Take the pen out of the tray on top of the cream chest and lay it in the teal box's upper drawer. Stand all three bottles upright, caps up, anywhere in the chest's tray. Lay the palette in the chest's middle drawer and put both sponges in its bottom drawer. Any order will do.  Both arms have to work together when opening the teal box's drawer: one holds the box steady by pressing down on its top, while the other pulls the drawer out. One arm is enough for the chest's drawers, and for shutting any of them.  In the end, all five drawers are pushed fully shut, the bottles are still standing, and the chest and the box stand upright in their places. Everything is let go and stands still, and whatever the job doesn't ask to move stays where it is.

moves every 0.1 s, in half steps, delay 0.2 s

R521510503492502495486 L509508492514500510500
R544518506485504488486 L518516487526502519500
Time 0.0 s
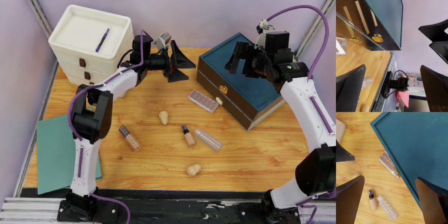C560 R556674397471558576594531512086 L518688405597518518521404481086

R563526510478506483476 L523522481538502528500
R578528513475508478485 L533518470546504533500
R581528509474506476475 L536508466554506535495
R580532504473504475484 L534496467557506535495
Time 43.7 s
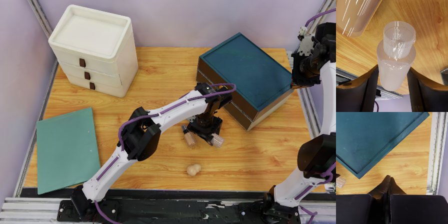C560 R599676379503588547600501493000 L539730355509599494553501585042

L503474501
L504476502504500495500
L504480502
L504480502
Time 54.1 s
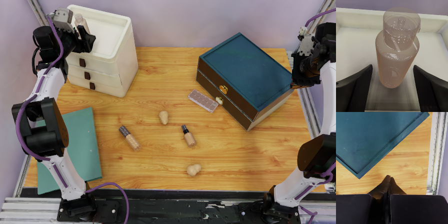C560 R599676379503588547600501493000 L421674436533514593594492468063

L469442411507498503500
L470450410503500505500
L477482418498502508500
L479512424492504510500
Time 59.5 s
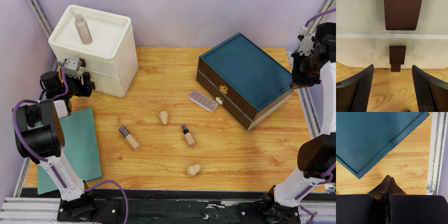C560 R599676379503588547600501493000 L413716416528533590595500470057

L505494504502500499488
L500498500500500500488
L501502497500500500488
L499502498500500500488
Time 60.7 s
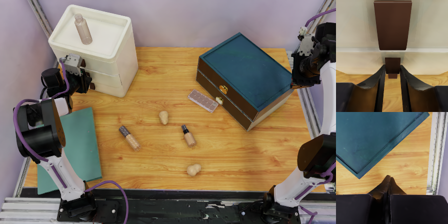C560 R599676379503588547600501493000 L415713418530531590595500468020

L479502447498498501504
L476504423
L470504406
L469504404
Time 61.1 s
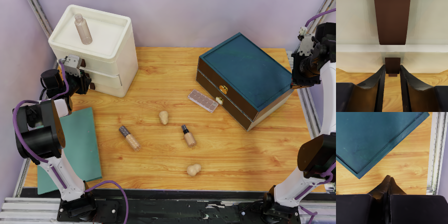C560 R599676379503588547600501493000 L414713415530531590595500468020

L470504406
L478504431
L480504437
L481502443
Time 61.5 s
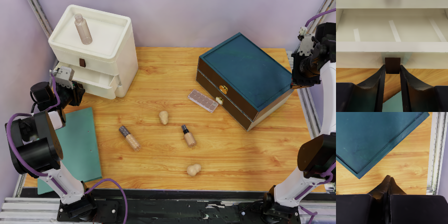C560 R599676379503588547600501493000 L410713402530531590595500469020

L481504439
L486504450
L488502458
L488502462
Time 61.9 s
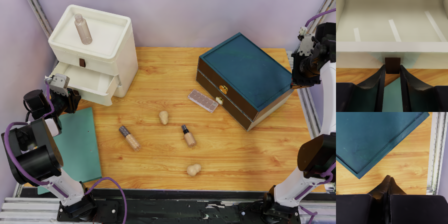C560 R599676379503588547600501493000 L407713395530531590595500468020

L488504462
L490502464
L492502468
L492502468
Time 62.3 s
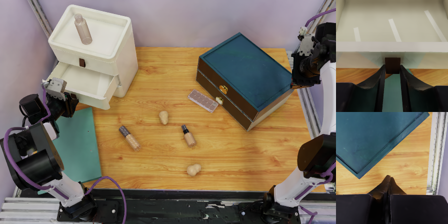C560 R599676379503588547600501493000 L406713391530531590595500468020

L492502468
L493502469
L495502477
L497502483
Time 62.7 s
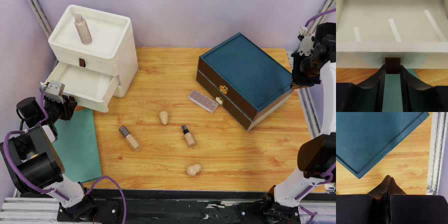C560 R599676379503588547600501493000 L405713388530531590595500468020

L498502485
L498502485
L499502487
L500502488
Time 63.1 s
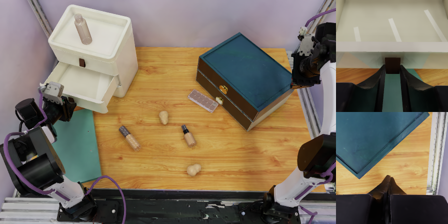C560 R599676379503588547600501493000 L404713387530531590595500468020

L500502493
L502502496
L502502499
hold
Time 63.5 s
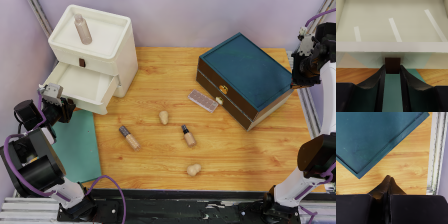C560 R599676379503588547600501493000 L404713386530531590595500468020

hold
L502502499500500500524
L502502499500500500524
L502502499500502500519
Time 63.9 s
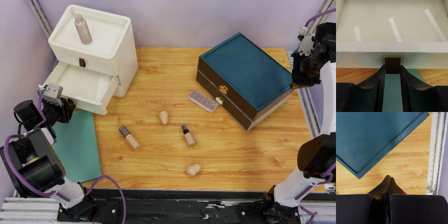C560 R599676379503588547600501493000 L404713385530531590595500469022

hold
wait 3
L499494475
L493490450
L504498427
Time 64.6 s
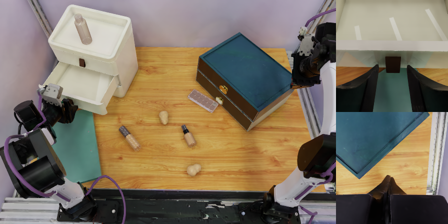C560 R599676379503588547600501493000 L404714385529532590595500469043

L524506417
L548524418500510500500
L559532424498512501500
L570528445500518507500
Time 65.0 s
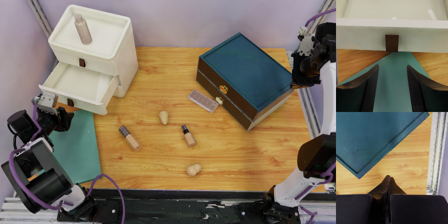C560 R599676379503588547600501493000 L403713375527531591596501472043

L583520463504522514500
L594514484505528520500
L601514496508532524500
L594512508507530526494
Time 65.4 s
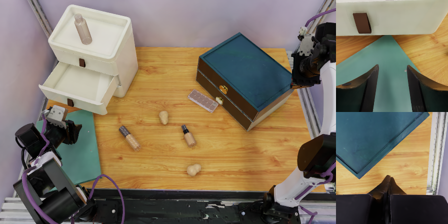C560 R599676379503588547600501493000 L412716366531532590594504466043

L586510513509526530494
L580506519510524531492
L578502523513522532500
L573500527514522534495
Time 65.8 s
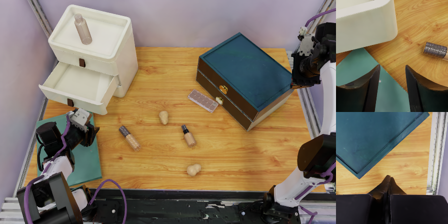C560 R599676379503588547600501493000 L429718365545534583584514448037

L575500529514520534500
L572500533514520534495
L572496540516520533500
L570484548520520532495
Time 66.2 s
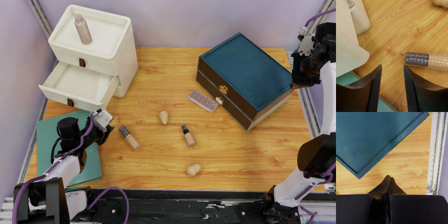C560 R599676379503588547600501493000 L444720366554538576572526436032

L573474556523522533500
L575470557524524532495
L580472556524524532500
L580478554522524531495
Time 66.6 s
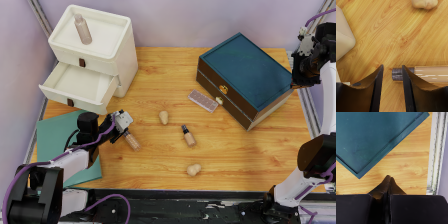C560 R599676379503588547600501493000 L457722369559544568557537427027

L583484550519524531500
L582488548517524532495
L581492546515526531500
L582494545515526531495
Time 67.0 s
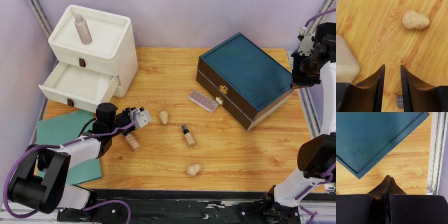C560 R599676379503588547600501493000 L470720375563547562539550423022

L582498545515526531500
L584500544513528532495
L586502543513528532500
L584502544513528532495
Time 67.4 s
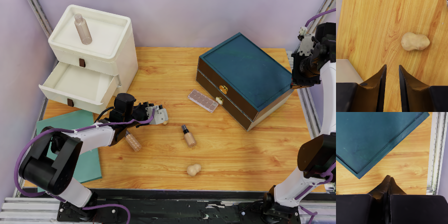C560 R599676379503588547600501493000 L483719381565552556521558421017

L584504544512528530500
L581508544510528531500
L580512545510528531500
L580514545510528531500
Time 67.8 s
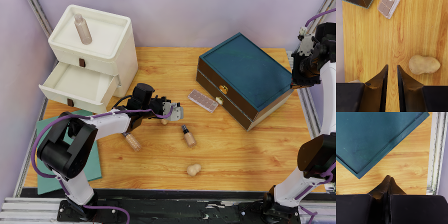C560 R599676379503588547600501493000 L495719389565558549501564423012

L580516545510528531500
L576518547508528532495
L574518548507528531495
L571522550507528531500
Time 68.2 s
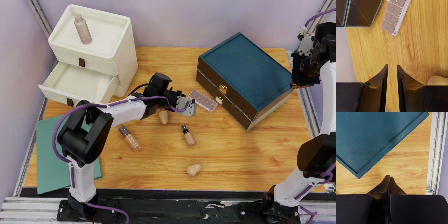C560 R599676379503588547600501493000 L509720398563565542481566428010

L567526548506528529500
L546526528503520524500
L538526523502518522500
L534524521501516521500
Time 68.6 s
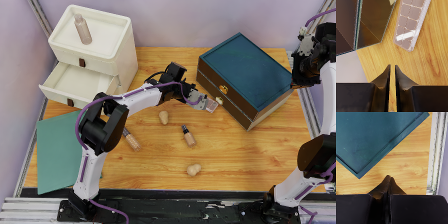C560 R599676379503588547600501493000 L518721407561569538467566433005

L542518530504516518500
L533518519504514514500
L525524510500512514495
L523520507498510513495
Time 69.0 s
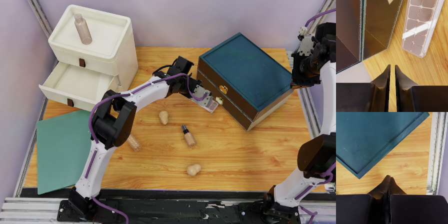C560 R599676379503588547600501493000 L523722413559573536458565437005

L527514514502510511500
L523516511501508509500
L520518506501508509500
L520518506501506509504
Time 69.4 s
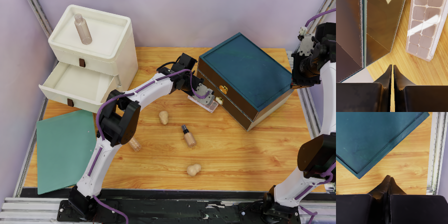C560 R599676379503588547600501493000 L525723416557575534453563438000

L520516506501506509500
L519514507501506509500
L517512504501506506500
L512514497501504506500
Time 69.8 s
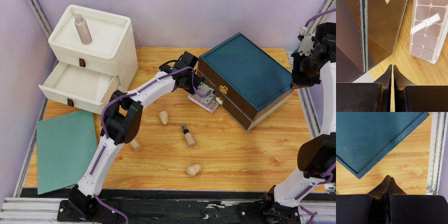C560 R599676379503588547600501493000 L526724418556576533451563440000

L510514494
L511512495
L511512495
L511512495
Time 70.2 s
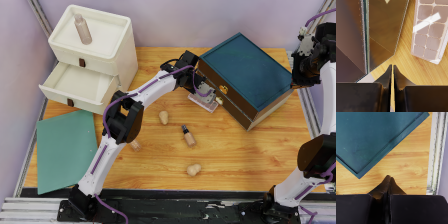C560 R599676379503588547600501493000 L527725419556576532449562440000

L511510495
L511506495
L508500497
L503494501
L498494504
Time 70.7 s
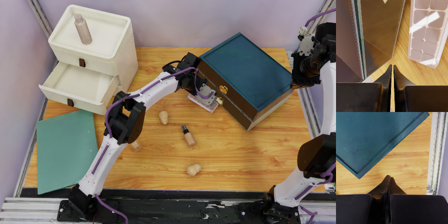C560 R599676379503588547600501493000 L528727418555578531447561441000

L498498504
L498498504
L498498504
L498498504
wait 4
L509522506
L518546514
L521562515
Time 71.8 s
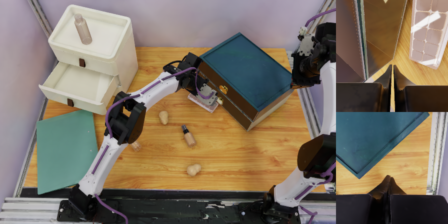C560 R599676379503588547600501493000 L529726418555577532447562441000

L517574513
L513560506
L516536507
L516508507506500494500
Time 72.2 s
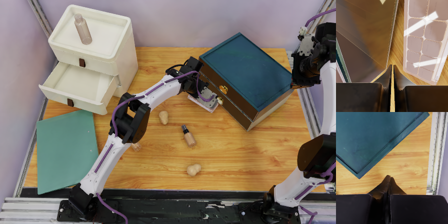C560 R599676379503588547600501493000 L530736420554579530446559440000

L515498505504500495500
L509498488495492492500
L503500470486484490500
L494498459478476483500
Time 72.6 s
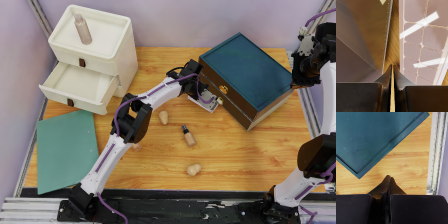C560 R599676379503588547600501493000 L531739421554578531447560440000

L486494450470470481500
L481494443461466479500
L482494441457464477500
L479494440456462475500
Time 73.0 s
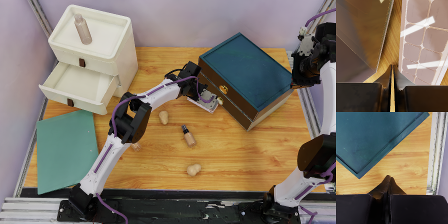C560 R599676379503588547600501493000 L529739418555577532457559432000

L474496439454462475500
L475496440454460475500
L478496438454462475500
L483498438454460475500
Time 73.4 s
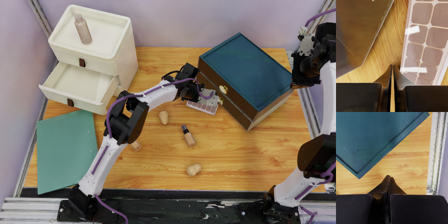C560 R599676379503588547600501493000 L527739412557576530475551418000

L486498436451460474500
L485498434451460474500
L481500432451460474500
L477498429452462476500
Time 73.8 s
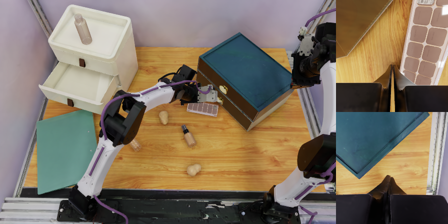C560 R599676379503588547600501493000 L525738406560575529496539408000

L478496431455464476500
L485470446459468479514
L490446461462472481509
L501436467471478483524
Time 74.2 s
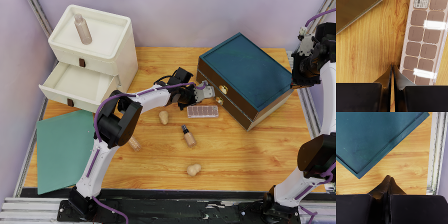C560 R599676379503588547600501493000 L523738400563573527516522404001

L508428467477482486516
L519422470486488485532
L526422470492490486520
L529424470494492487532
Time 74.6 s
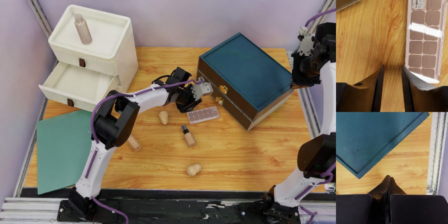C560 R599676379503588547600501493000 L521736395562575524528507404028

L534428467494494487520
L536428466497496488533
L532428468497494488520
L524432478501496490513
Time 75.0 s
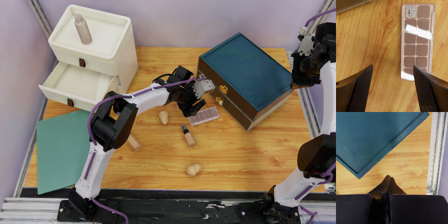C560 R599676379503588547600501493000 L523732392563574523532502405065

L518440487502496492500
L510448494503496493500
L510452496505498492500
L508454497505498492500
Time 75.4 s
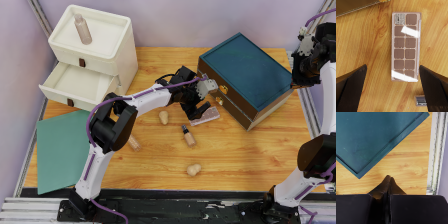C560 R599676379503588547600501493000 L526729389564574522533499406082

L510454496505498492500
L508458497506498494500
L507470496
L504490495
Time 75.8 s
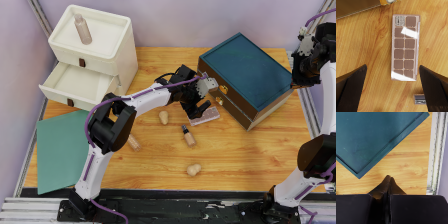C560 R599676379503588547600501493000 L526726389565572523534499406082

L501508497
L497516499
L496516500
L496516500
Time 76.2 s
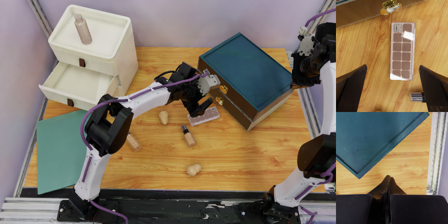C560 R599676379503588547600501493000 L528722389566570525534501406082

L496516500
L497516499
L497516499
L497514499
L497514499
L511528488498504501500
L526540477498506501500
L534562479
L543574485
L536572494
L525562503
L518542506
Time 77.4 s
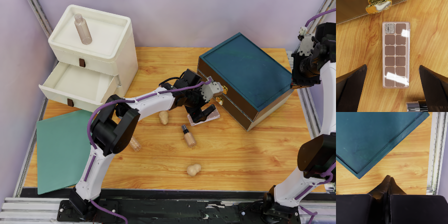C560 R599676379503588547600501493000 L531730386566572522532500405082

L518528506
L515516502
L514510500
L511506498
